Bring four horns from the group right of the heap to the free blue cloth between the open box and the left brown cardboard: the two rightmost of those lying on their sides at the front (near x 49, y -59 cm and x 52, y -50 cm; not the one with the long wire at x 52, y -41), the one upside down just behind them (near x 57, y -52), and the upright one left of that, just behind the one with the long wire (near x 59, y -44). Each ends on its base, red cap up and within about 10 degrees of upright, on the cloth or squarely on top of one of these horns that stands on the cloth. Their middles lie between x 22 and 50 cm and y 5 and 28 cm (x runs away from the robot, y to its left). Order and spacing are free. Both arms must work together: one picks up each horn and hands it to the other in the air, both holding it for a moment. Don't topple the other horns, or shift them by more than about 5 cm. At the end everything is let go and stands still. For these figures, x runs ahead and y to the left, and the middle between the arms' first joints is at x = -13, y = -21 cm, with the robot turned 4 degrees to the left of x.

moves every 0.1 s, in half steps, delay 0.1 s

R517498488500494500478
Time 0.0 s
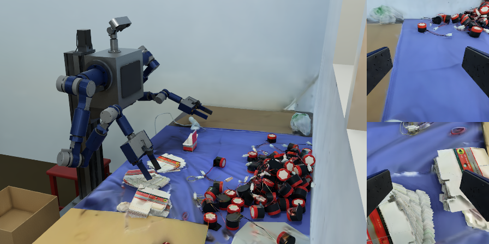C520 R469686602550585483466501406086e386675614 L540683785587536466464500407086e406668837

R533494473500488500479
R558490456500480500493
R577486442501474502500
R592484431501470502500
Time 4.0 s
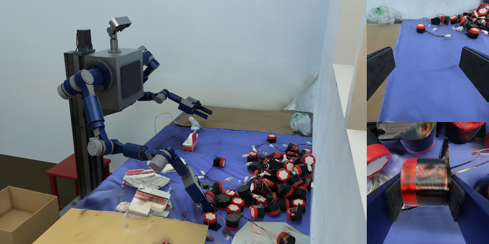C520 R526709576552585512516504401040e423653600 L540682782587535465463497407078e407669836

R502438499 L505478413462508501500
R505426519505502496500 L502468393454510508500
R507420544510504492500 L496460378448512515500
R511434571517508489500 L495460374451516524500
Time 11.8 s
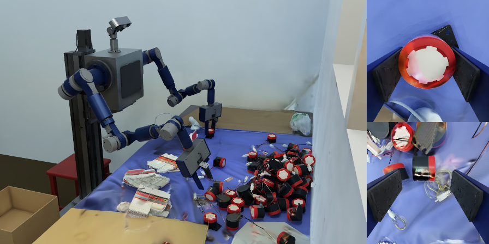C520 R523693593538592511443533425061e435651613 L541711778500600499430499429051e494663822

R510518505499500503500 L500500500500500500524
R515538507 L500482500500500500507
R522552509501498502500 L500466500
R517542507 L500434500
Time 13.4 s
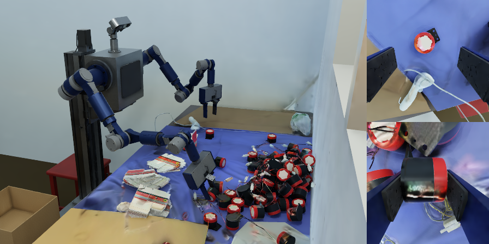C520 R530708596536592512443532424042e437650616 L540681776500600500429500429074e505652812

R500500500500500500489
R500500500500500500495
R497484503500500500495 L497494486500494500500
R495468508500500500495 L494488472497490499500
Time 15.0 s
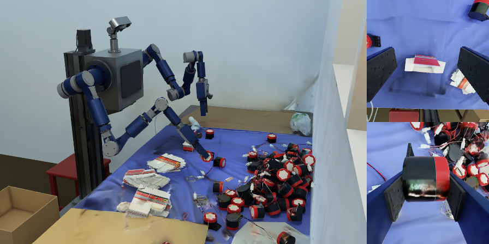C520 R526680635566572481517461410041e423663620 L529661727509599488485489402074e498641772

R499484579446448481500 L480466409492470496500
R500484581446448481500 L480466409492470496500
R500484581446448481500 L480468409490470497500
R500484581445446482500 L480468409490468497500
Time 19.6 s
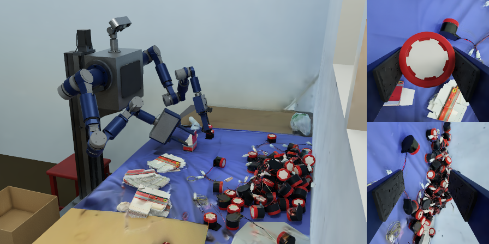C520 R509670655585552508553415493063e410648588 L533675708527592472477478405051e493652778

R515530384544530527506 L527526605504554482500e514540620
R515530384544530527500 L527528605504552482500e505534626
R515528384544528522500 L525536604505552483500
R516528386545528518500 L527542603505552483500
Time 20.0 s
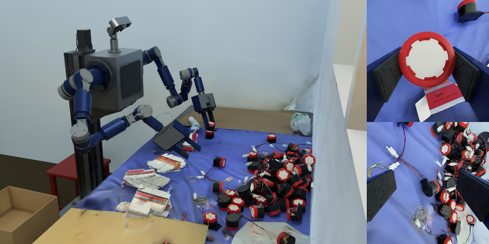C520 R513677630574566511563437455076e401638577 L539681730526589462436486424051e496660806

R514530386546530515500 L525554597505548483500
R514528386547530513500 L523564594505546483500
R514528386548530508500 L514582569502534489500
R514528386548530504500 L508594546502520495500
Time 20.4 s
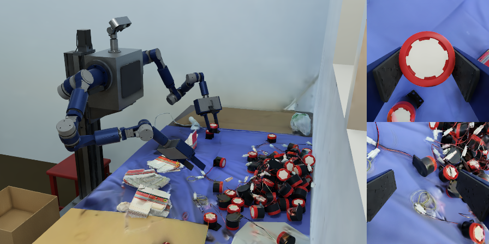C520 R516683606570569519555465424076e393634572 L544693750522587455412498452051e492662833

R515530388549532499500 L502582523502508499500
R516530390549534495500 L500562506
R536542434535522496500 L497540499
R557550475520514497500 L498526501
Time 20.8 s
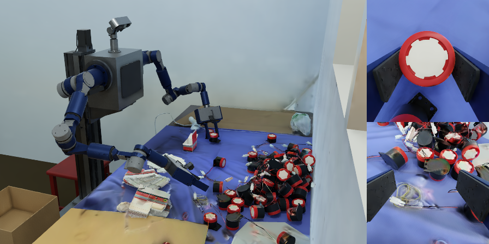C520 R520690582576560525535495406076e391640574 L545709754521587455409499458051e485665840

R549536501509506497500 L500512500
R536524510
R517512507
R505502502
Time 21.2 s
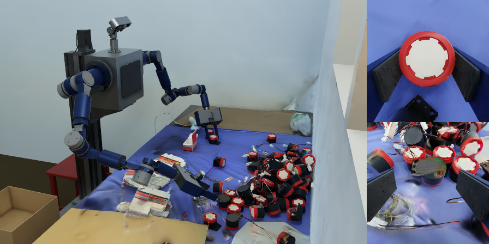C520 R529697582578557526531500405076e400646581 L545711754521587455409499457051e484665840

hold
hold
hold
R504504501501500496500 L500500500500500500524
R510508503500502489500 L500500500500500500524
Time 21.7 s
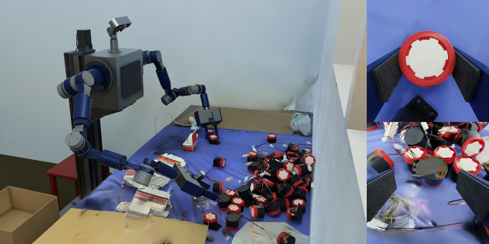C520 R530697582578557526531500405077e401647582 L545711754521587455409499457059e484665840

R526518508502504487500 L498484505500500500508
R540528511502502489500 L496468508
R536522512502502493500 L494438513
R529516511 L491412516
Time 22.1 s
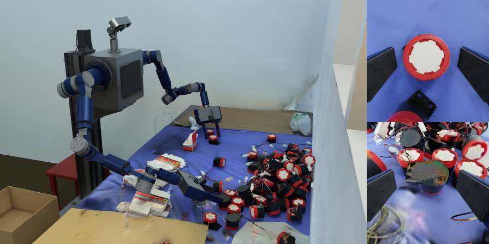C520 R536702583583550524529498404077e404653588 L544706755520587455409499458074e485664841

R522512509 L492404507
R517510507 L494406500
R517508505 L496430495
R517508505 L497454492
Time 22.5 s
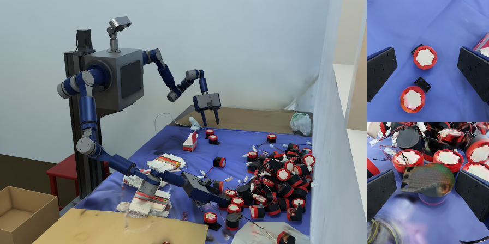C520 R540704585584549524529498404077e409654591 L542686756521587455409500458074e493659841

R510504503500500500495 L499478496
R503502503500500500495 L501494497
R500500500500500500489
R500500500500500500489
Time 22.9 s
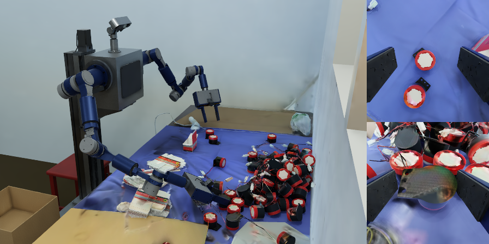C520 R542705585584549524529498404070e412654593 L542682755521587455409500458074e495657839

R500500500500500500489
R500500500500500500495
R495484498500500500495 L499498492496502499500
R488468496500500500495 L500496483489502500500
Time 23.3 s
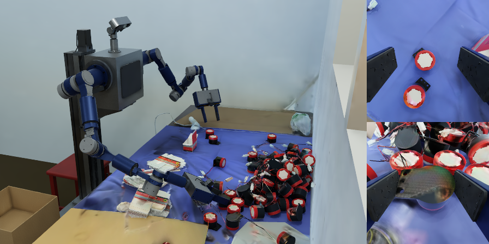C520 R542705585583549524529498404066e411653592 L542682755521586454409500458074e495657839

R478442499507502502505 L502492470483504500500
R471422508512502504500 L502490459478504499500
R482432551533506516500 L503486450470504500500
R497444592556512525500 L502484442466506500500
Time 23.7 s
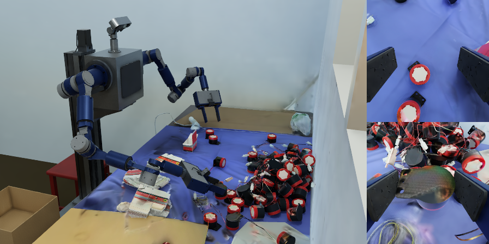C520 R538692587582550527526509404066e405650586 L543680748520579441408494461074e492660839

R507456608560512525500 L503484433462508501500
R512466609560512525500 L503480427458508502500
R514472614560512525500 L503478427458508500500
R516474615562514524500 L503480425460508500500
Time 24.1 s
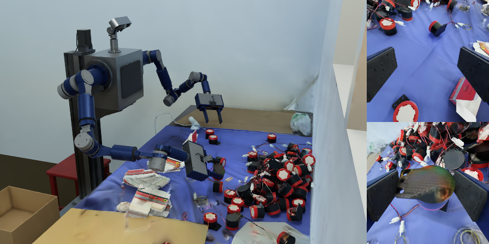C520 R539683610576549542509556418066e409649587 L543675732515558420406484471074e485666835

R516476615563514526500 L503480425460508502500
R516480615563512526500 L503480427460508502500
R518480615562512524500 L505480426462506501500
R518480615563512526500 L505480426464506500500
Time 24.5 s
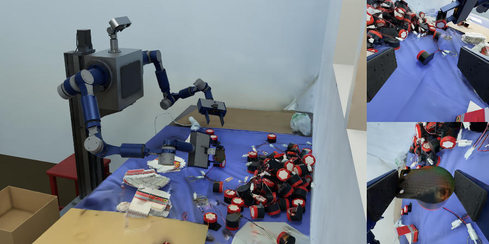C520 R543678636572540556487588454066e415654596 L544671716510531405404477483074e480670827

R518482615563512526500 L503484431469506503500
R517480613563514526500 L503486437475504503500
R515482607559514523500 L502492448485502501500
R515484599554512521500 L502496459494500500500
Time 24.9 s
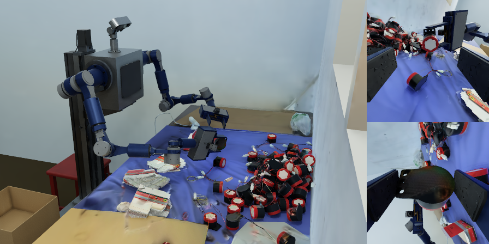C520 R546674660572526565465594501066e419660609 L545669702506511401404474491074e479672815

R511488577542508517500 L502498471
R508490557530506513500 L501500480
R504494528515504507500 L500500489
R500498506
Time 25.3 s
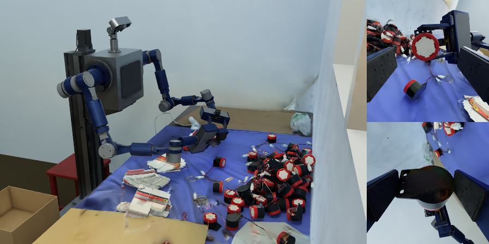C520 R548671675573515566456585529066e420665620 L545668697506509401404474492074e480672811

hold
hold
hold
L503504490498502501500
L506508481
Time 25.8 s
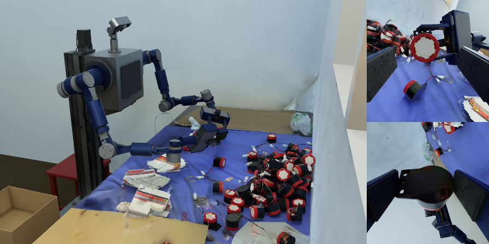C520 R548671676574515566456584530066e420665621 L545669696506509401404474492074e480671810

L507508459
L506508440
L504504441
L503502450
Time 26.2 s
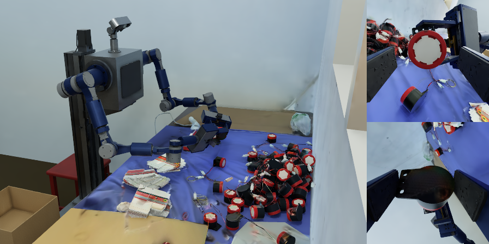C520 R548671676574515566456584530066e420665621 L547671686505508400404473493074e483669803

L502500463
L502500476
L500500489498500501495
L499498498498500501495
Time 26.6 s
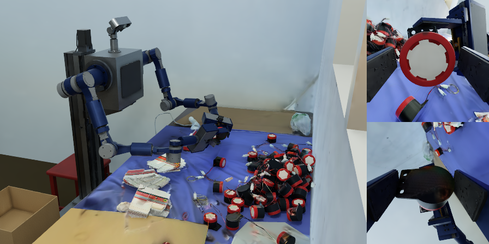C520 R548671676574515566456584530066e420665621 L547671680505508400404473493073e484667797

L499500498500502500489
L500500500500500500489
L500498500500500500489
L500500500500500500489
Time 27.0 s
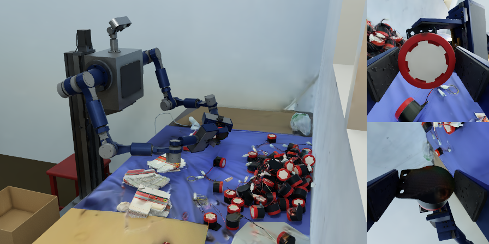C520 R548671676574515566456584530066e420665621 L547671679505507400404474493060e484667797

L500500500500500500489
L500500500500500500489
L500500500500500500489
L500500500500500500495
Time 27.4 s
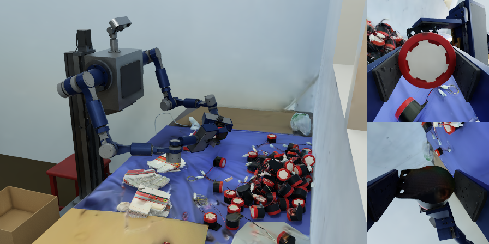C520 R548671676574515566456584530066e420665621 L547671679505507400404474493051e484667797

R500500500500500500515 L500500500500500500495
R500500500500500500515 L500500500500500500495
R488498490500500500506 L500500500500500500505
R475496479
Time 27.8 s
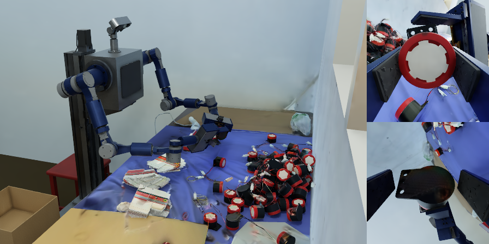C520 R548671675574515566456584530080e419665620 L547671679505507400404474493051e484667797

R462498454493496498500 L504504516509498501500
R450498433484494497500 L510508533518496504500
R462506412462486495500 L516514556531492504500
R475518401442478491500 L520518574542488504500
